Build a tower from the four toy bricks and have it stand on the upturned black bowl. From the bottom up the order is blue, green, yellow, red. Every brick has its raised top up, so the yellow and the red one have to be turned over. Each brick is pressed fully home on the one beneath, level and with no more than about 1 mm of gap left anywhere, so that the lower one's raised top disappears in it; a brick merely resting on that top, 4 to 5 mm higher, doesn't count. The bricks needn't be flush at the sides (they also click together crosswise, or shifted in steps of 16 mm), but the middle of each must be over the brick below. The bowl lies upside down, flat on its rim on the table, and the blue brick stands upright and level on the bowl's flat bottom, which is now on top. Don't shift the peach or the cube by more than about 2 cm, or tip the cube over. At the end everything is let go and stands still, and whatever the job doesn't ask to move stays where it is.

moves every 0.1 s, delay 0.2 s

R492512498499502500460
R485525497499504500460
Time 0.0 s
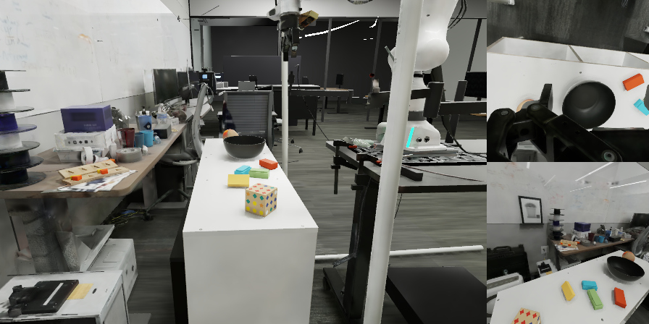C517 R546490560505599488520488403089e655403530

R477537495498506501460
R473544494498507501465
R471546493498508501475
R471544493498508500486
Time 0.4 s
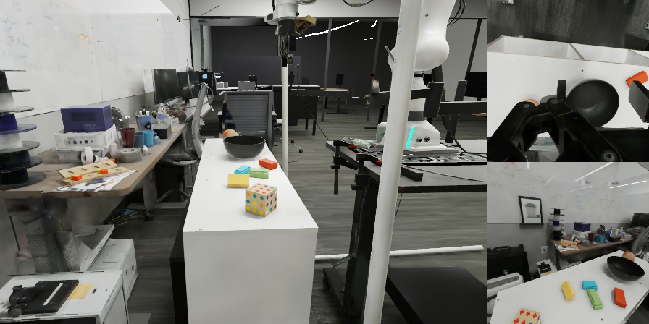C517 R543496559505599488518487402060e651403530

R471543492497508501495
R470542492497508501500
R470541493498508501500
R470541493498508501500
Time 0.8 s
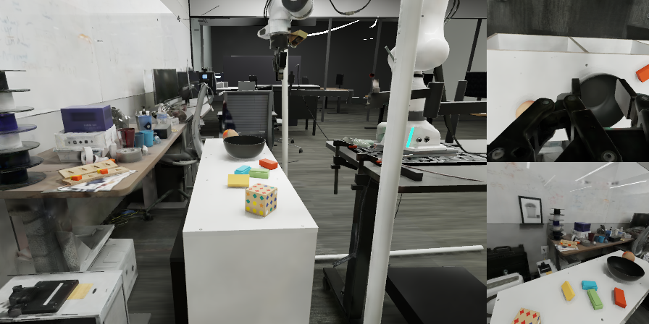C517 R535510558504599486512485402040e640404530

R469540494498508501500
R467540494498508501500
R466540494498508501500
R466540494498508501500
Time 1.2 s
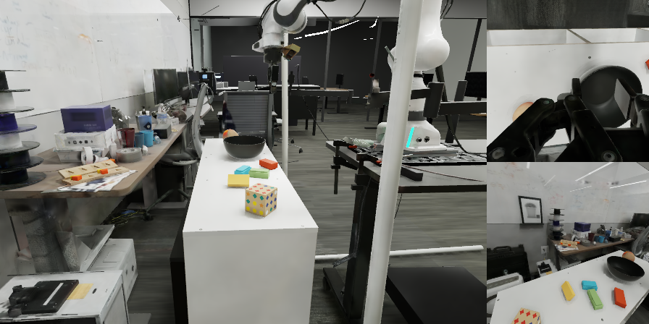C517 R529521556502599483507483402040e631406530

R466541494498508501500
R466542494498508501500
R466542495499508501500
R466542495499508501500
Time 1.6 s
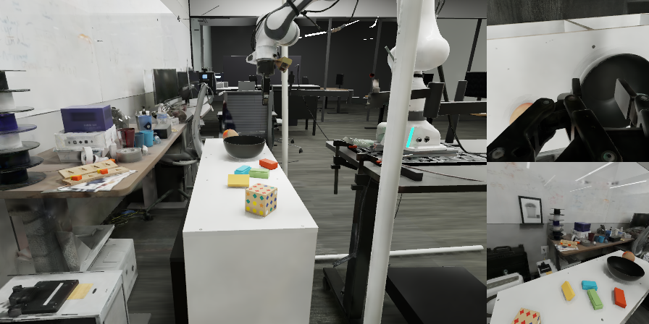C517 R521535554500598481499481402040e618411529

R467539495498507501500
R470535496498507501500
R474529498498506501500
R480519500499505501500
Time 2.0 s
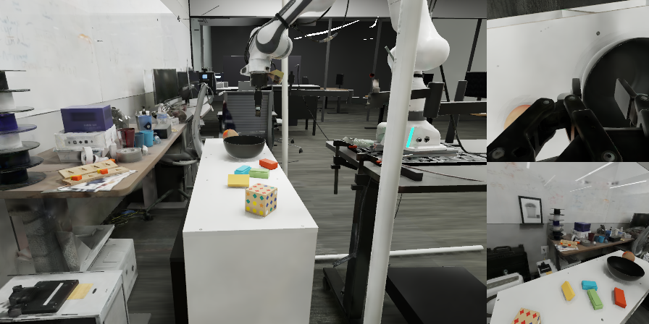C517 R513547552499598480493480402040e607417529

R483515500499505501500
R484512499499505501500
R485511498498504501500
R486510498498504501500
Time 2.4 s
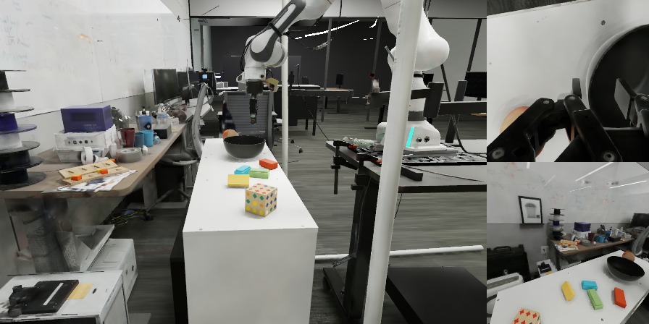C517 R509554552499598480490480403040e601422529

R487510499499504501500
R488510499499504501500
R488509499499504501500
R488509498499504501500
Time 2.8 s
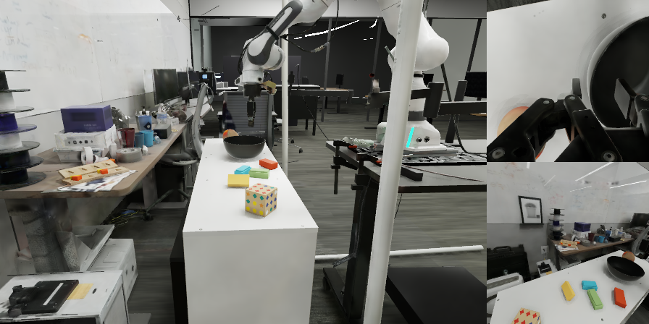C517 R507556552499598479489479403040e598424529

R490507499499503502500
R492504499499503502500
R494502499499502501500
R494501499
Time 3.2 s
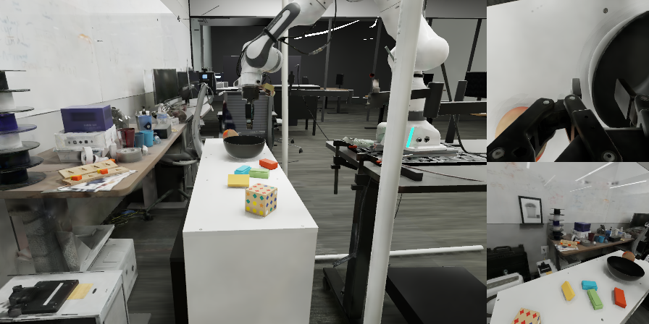C517 R505559551498598479487479403040e597426529

R494500499
R495500499
R496501500
R498501500
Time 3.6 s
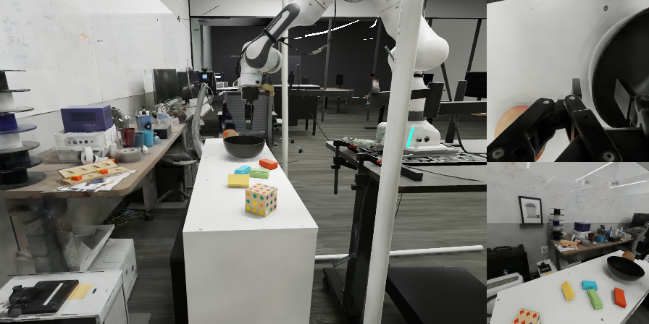C517 R504559551498598479487479403040e596426529

hold
hold
hold
hold
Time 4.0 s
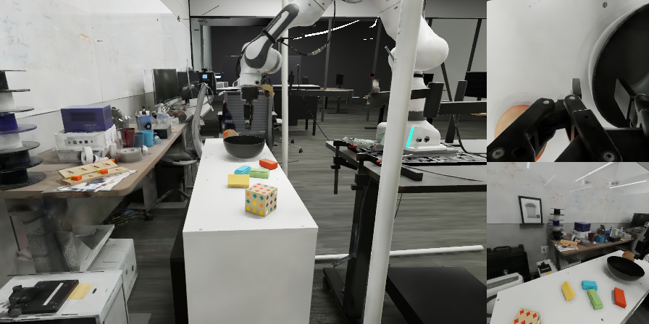C517 R503559551497598478486478403040e596427529

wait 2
R499509499
R497519497
R498518497
R498522497
R498520497
R498519498
R498514499
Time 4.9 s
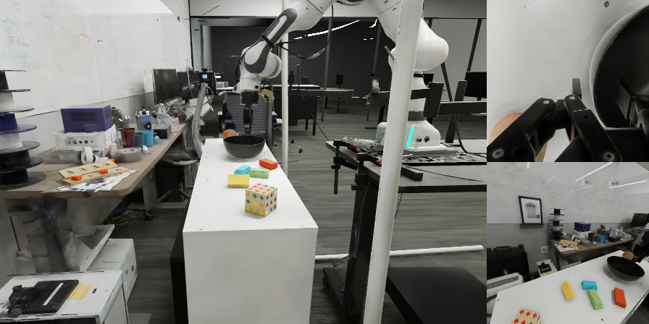C517 R503565550497598478485478404040e593429529

R498511499
R498509499
R498509499
R499510499
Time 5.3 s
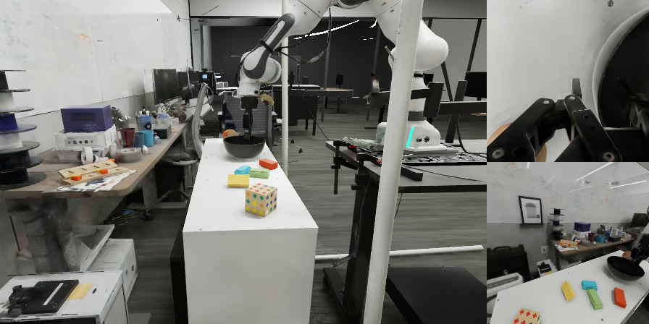C517 R503569549497598479484478404040e591431529

R499510499
R499510500
R499507500
R499504501
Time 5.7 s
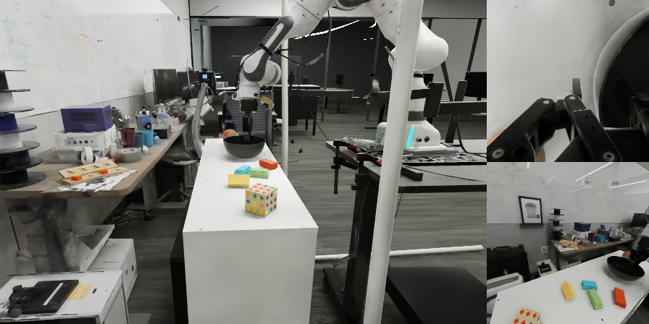C517 R503571548497598478484478404040e590433529

R499502501
hold
hold
R500500501499499501461
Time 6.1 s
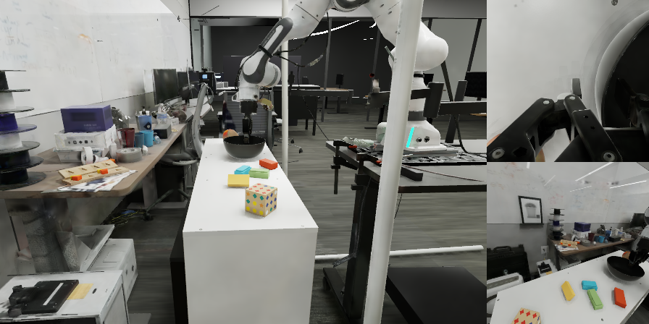C517 R502573548497598478484478404040e589434529

R500500500500500501461
R500500500500500500464
R501500499500500500475
R501500499500500500485
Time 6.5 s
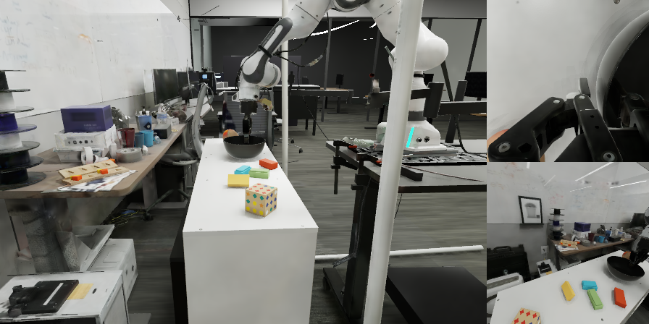C517 R502573549496597478486478404021e589434530

R501500500500500500495
hold
hold
hold
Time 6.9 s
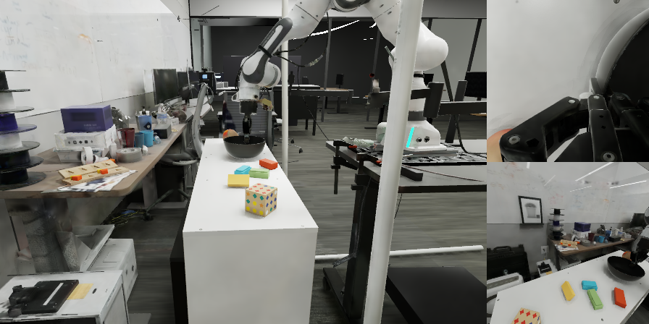C517 R502573548496597478486478404004e590433529

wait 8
R502486501502500499496
R502472502505500499496
R504462505513500498496
R506456506520501496496
R509455503525502495496
R510457502527502495496
R510462502528503496496
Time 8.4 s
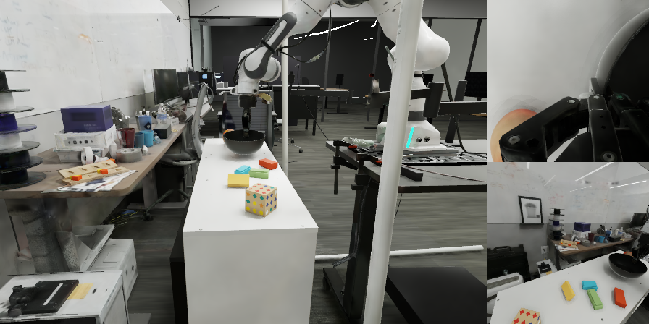C517 R502566551498599489486489402004e592430525

R510466504528503496496
R510469506528503496496
R509470507528503496496
R509470506528504495496
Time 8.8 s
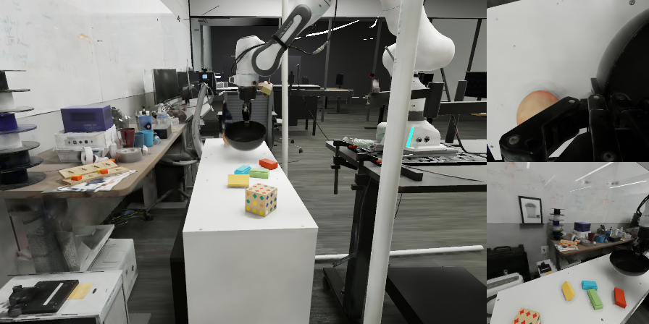C517 R503556552502599517486517402004e597426514

R507470506529504495496
R505472506530504495496
R502473506531503495496
R498473506532503495496
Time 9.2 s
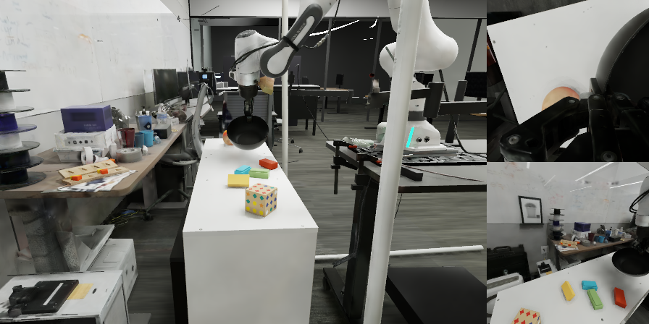C517 R506550552507591540486541410004e599426504

R495472506533503496496
R493472505534503497496
R492471504534503497496
R491471503534502497496
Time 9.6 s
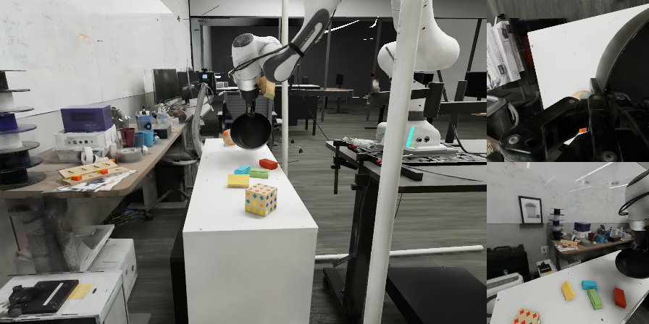C517 R508546551513578562489563423004e599430494

R489470502535502497496
R488470501535501497496
R488470499536501497496
R487470497536501498496
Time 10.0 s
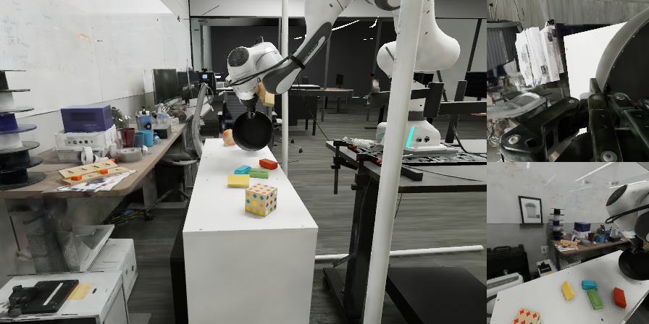C517 R510543551518558580492581443004e598439483

R487470495536500498496
R486473493536500498496
R486476491536499498496
R485480490536499498496
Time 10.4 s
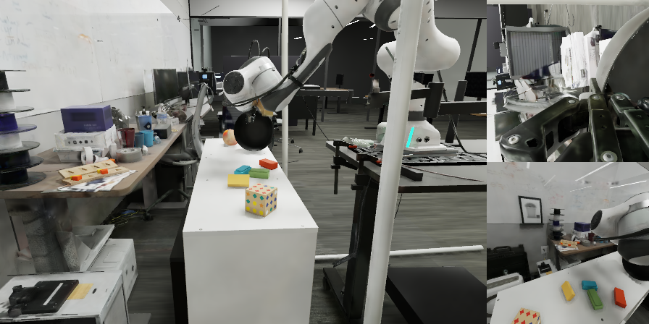C517 R510540550523533592498594467004e595452475

R485483488536499498496
R485490488531498499496
R485495488525498501496
R485497490520498502496
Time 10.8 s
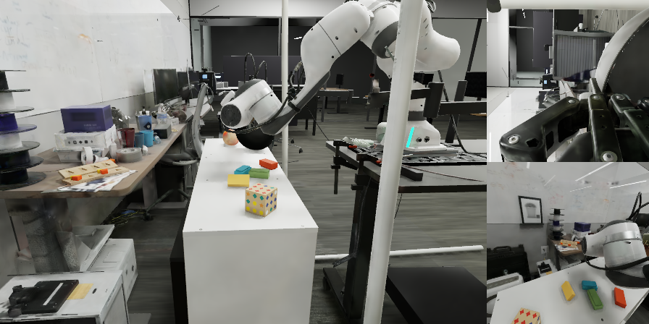C517 R510540549525505597505600493004e592468470

R486496492514498503496
R487499494509498504496
R489501495506498504496
R490504496505498504496
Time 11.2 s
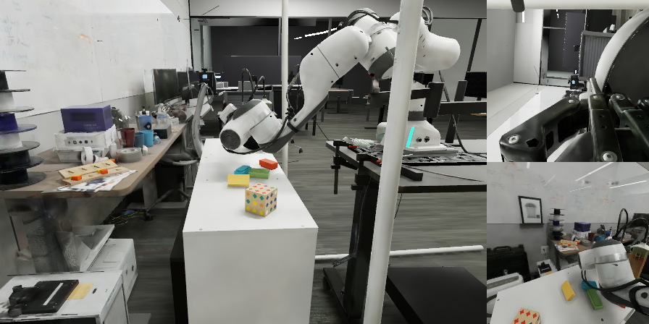C517 R509542548524490597508599509004e591481469

R491507496504498504496
R491510496503498504496
R492509497503498504496
R492509497502498504496
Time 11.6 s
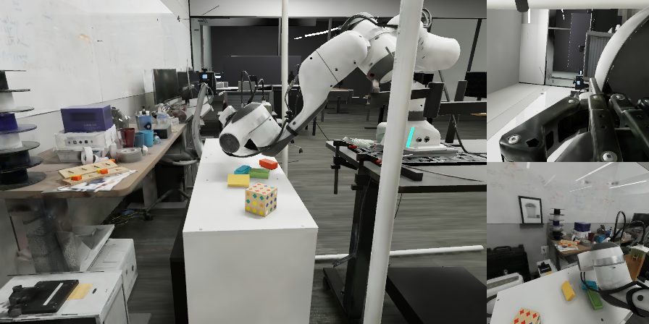C517 R508542547524487596508599511004e590483470

R492509498502497504496e493505508
R492509498501497504496e494505508
R492509498501498504496
R494509497501498505496
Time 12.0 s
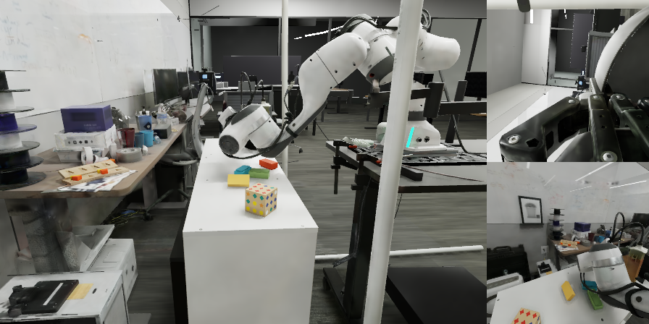C517 R508542547524486596508599513004e590484470

R494509497501498505496
R494509497500498505496
R495508497500498505496
R495508497500498505496
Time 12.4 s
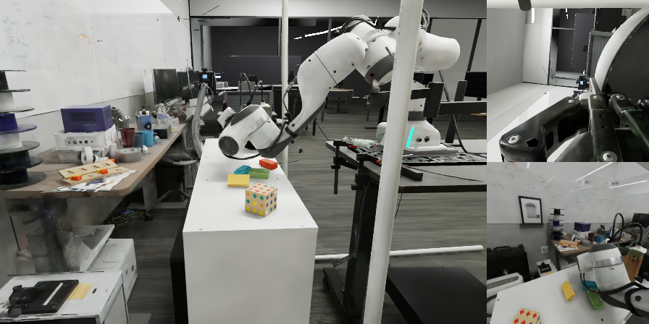C517 R508542547524485596508599513004e589485471

R495508496500498505496
R495508496500498505496
R495508496500498505496
R495508496500498504496
R495508496500498504496
R493511488498498505518
R491514481495498506518
R491513481495498505516
R492508479495499505506
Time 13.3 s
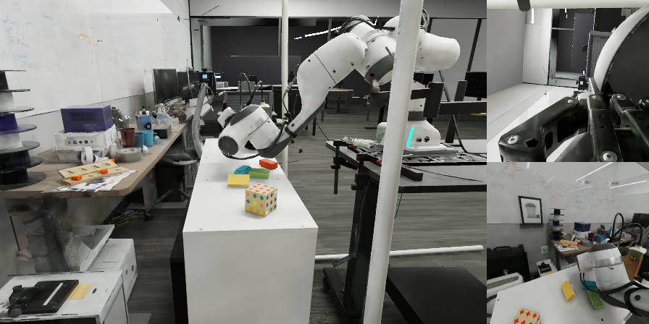C517 R508542547524485596508599513006e589485471

R494503480496499505500
R496502480495500505500
R498501483496501504500
R499500485496501504500
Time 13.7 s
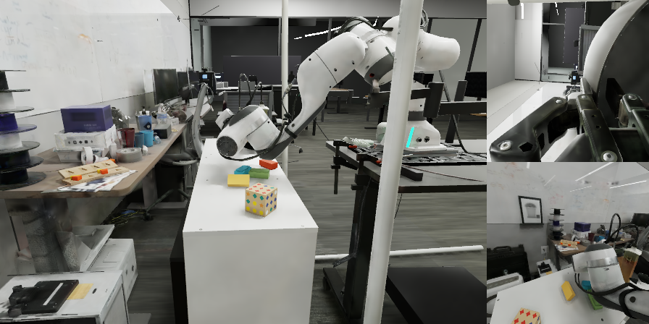C517 R505546542522491597505600508022e589485472

R500498486496502504500
R500497486496502503500
R500495485496502503500
R499493485496502503500
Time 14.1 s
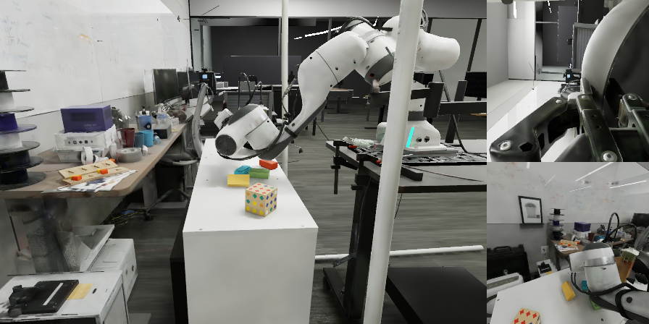C517 R504548539521495598503600504022e589485472

R500490487497502503500
R501489489498502503500
R502490490498502502500
R502490491
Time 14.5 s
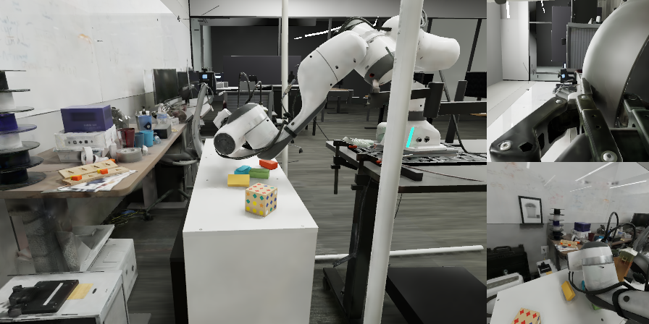C517 R503549537521498598502600501022e588485472

R502490491
R502490491
R502491492
R502492495
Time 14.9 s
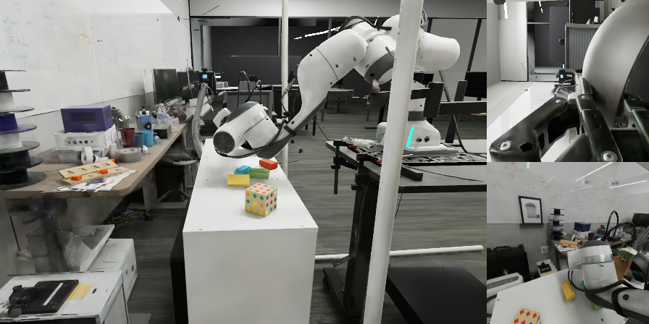C517 R503549536522499598502600500022e588484472

R502495498
R501498501
R501500502
R501501502
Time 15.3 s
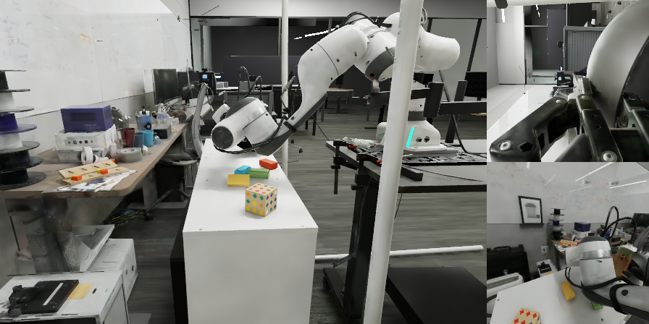C517 R503546534523501597501600499022e588483472

hold
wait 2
R500503501498499501540
R500505500496499502540
R498511492491499503540
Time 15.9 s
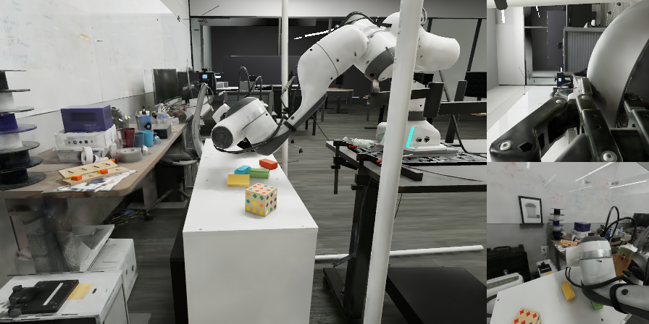C517 R504546535524501597501600499024e588482472

R495516485486499504540
R494520480481499504540
R493521479479499505535
R493523482477499505525
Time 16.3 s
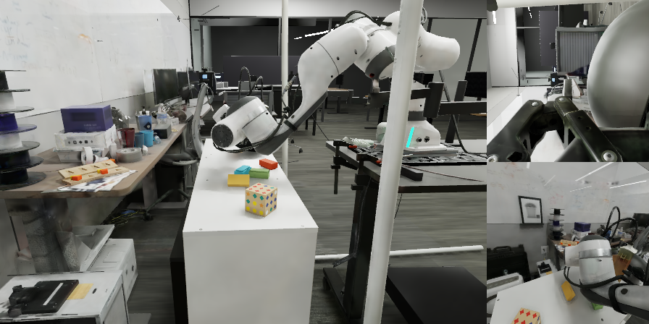C517 R504550532523507597498600493059e588481472

R495525486477500505516
R497528491477500505506
R498529495477500505500
R500530497479500505500
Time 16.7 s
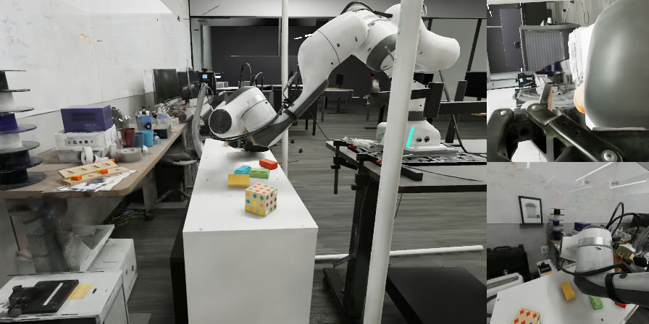C517 R502556526522527594494596473089e588475473

R501529498480500505500
R502528497482500504500
R502527496483500504500
R500520489488499503500
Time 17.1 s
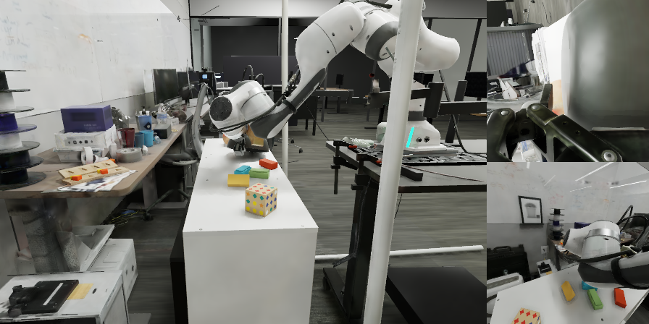C517 R501564525521544587490590457089e588470475

R498512484492499502500
R497507481495499501500
R496504486496499501500
R494501488
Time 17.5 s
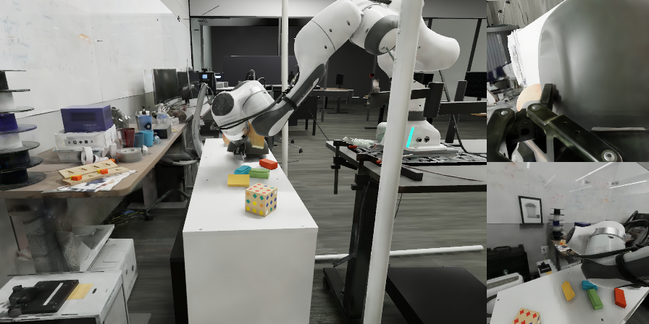C517 R501571522520555581487584447089e587467477

R494498491
R494497490
R495497490
R496497490
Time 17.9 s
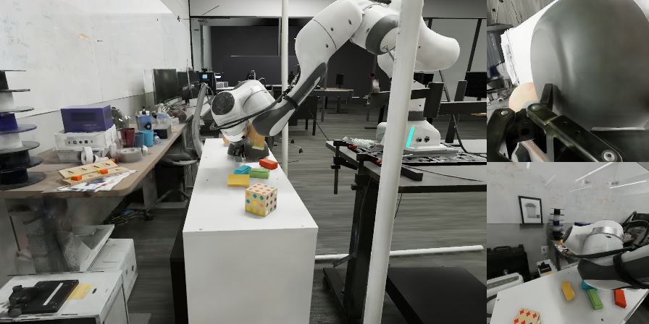C517 R500572518519557580487582444089e588467476

R496497491
R496498493
R497499496
R497500499
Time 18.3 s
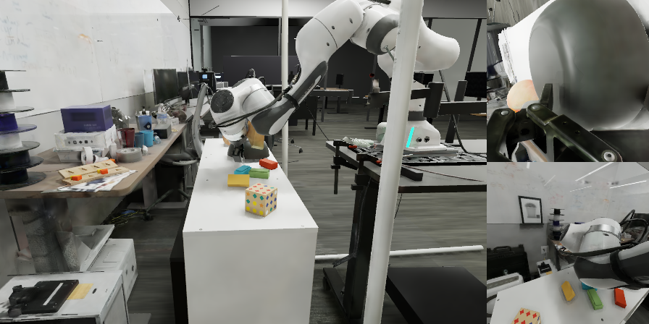C517 R499571515518558579487581443089e588467476

R498501500
R498502501
R498502501
R498502501
R497501502
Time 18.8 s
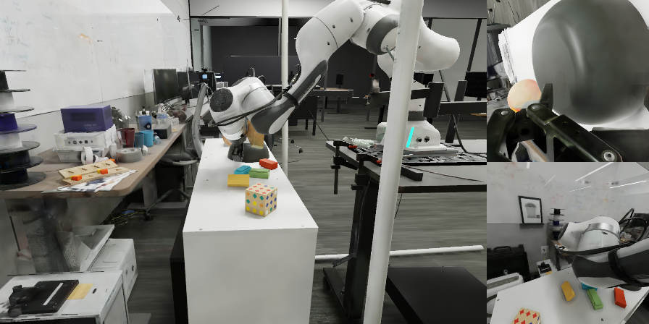C517 R499571514519558579487581443089e588467476

R497501502
R498500502
R498499501
hold
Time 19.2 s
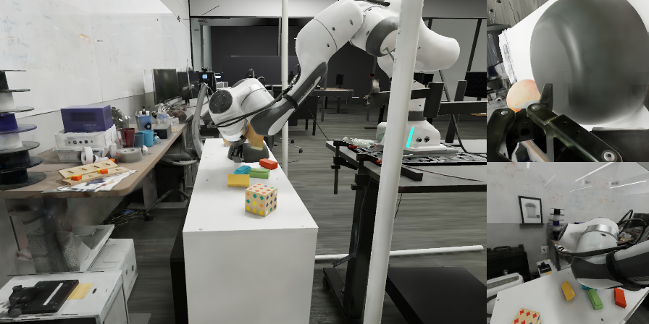C517 R499571514519558579486582444089e587468476

hold
hold
hold
hold
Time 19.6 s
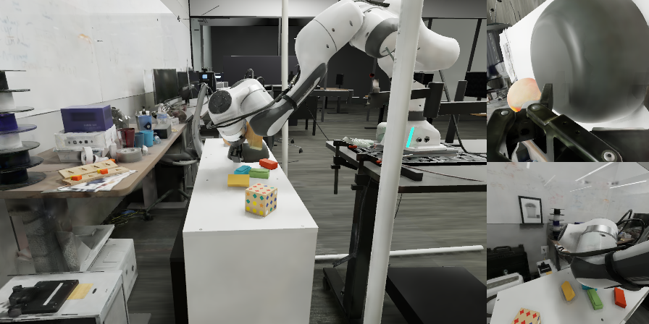C517 R498571514519558580487582444089e587469476

hold
R500486495
R499472489
R498465478495502502500
R499463468489503504500
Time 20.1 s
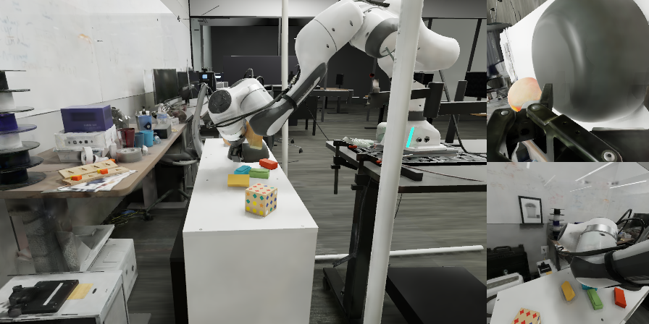C517 R498571514519557580487582444089e587469476

R502475464482505506500
R504488466478506507500
R507501468476506508500
R508510469475506509500
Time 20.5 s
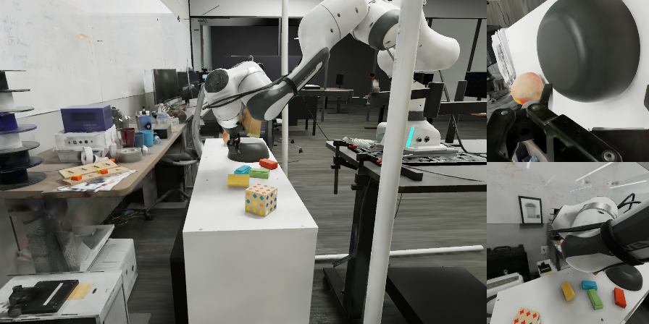C517 R496562505518565574482576438089e589463476

R509513469474506509500
R510512468474507510500
R511510467474508510500
R511508466474509510500
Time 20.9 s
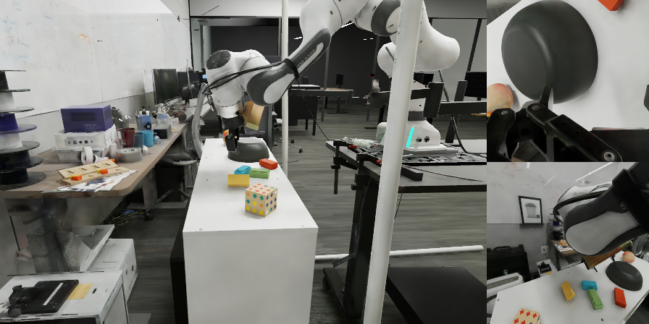C517 R496563497516579559475561425089e591455478

R511507465474509510500
R511506467475508510500
R511503476481506508500
R511502479483505507500
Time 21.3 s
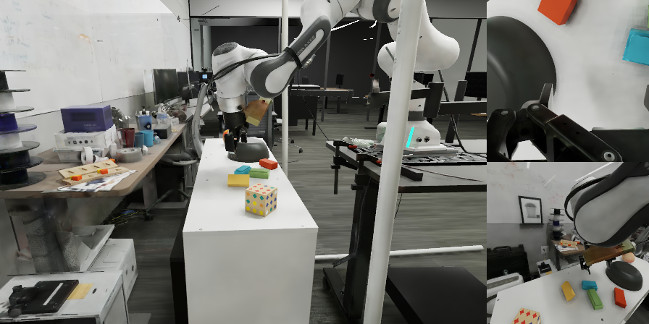C517 R496568486511593534464536414089e592447482

R510501480484504506500
R509500481485504506500
R509499484487503505500
R508497489490502504500
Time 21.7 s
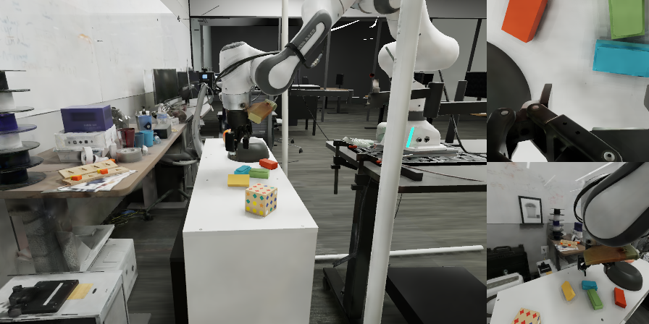C517 R497570480507598519458520412089e593443486

R508497489491501504500
R507497489491501504500
R507497488490502504500
R507497488490502504500
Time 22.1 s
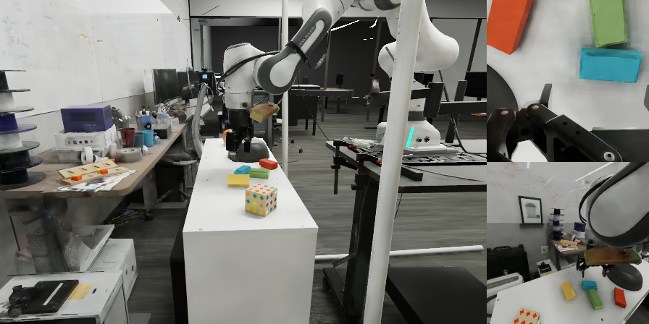C517 R497571477504599511455512411089e593441487

R506496491492501504500
R506495494494501503500
R506494496496500502500
R506494497497500502500
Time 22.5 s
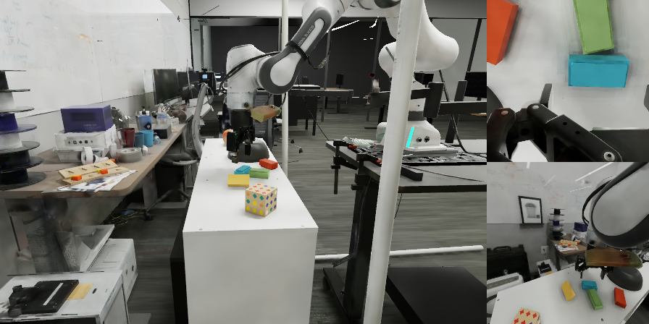C517 R497572474502600504453504412089e593439489

R505494498497500502500
R505494498497500502500
R505495499
R504496500
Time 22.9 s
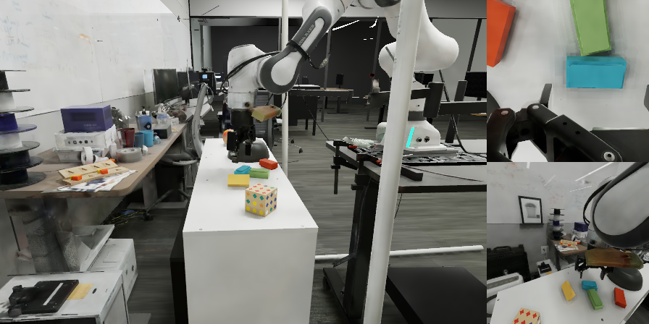C517 R497572473501600502453503412089e593439489

R503498500
hold
hold
R499502500
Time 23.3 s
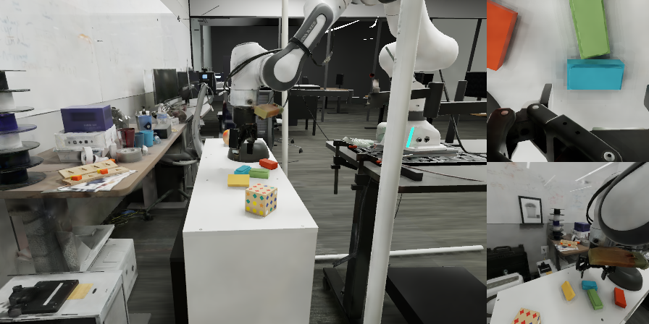C517 R499570473500600500453500412089e595436491

R498502501
R498501501
R498501501
R498501501
R498501501
R498501501
R497510500
R497517499
R497517499
R496520498
R495520497
